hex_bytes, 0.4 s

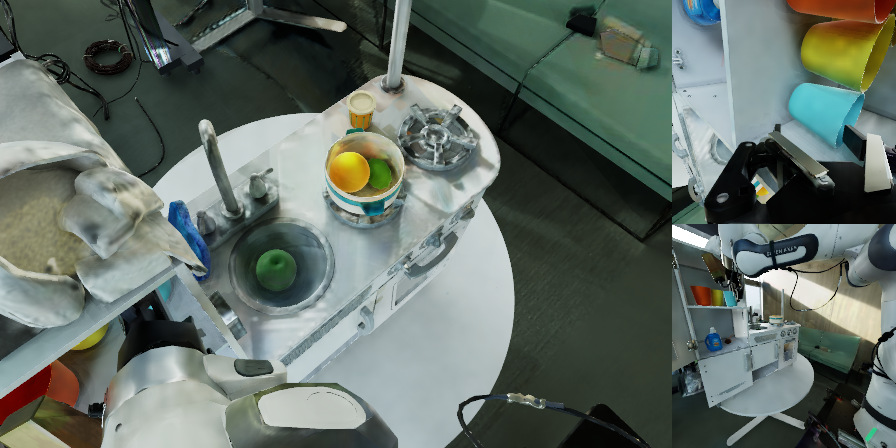R -185 511 174, -33 65 68, -51 -73 46, 77. Camera 1177, 0 89 46, 100 0 0

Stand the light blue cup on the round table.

8047FE8027FD80D807D3C
